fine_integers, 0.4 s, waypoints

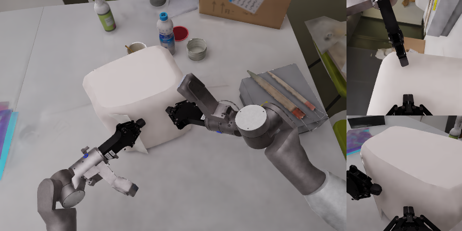R 481 20 228, 47 75 -46, 84 -54 -3, 0. L 457 101 219, 63 -78 -3, -15 -9 -98, 0. Camera 149 -24 854, 45 5 -89, -7 -99 -9
48057,1975,22796,-20441,-10901,-12204,0,45686,10066,21905,-8482,18443,-19159,0

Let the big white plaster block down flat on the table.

48423,1408,23308,-20403,-10776,-12747,0,45806,10705,22227,-8648,18008,-19106,0
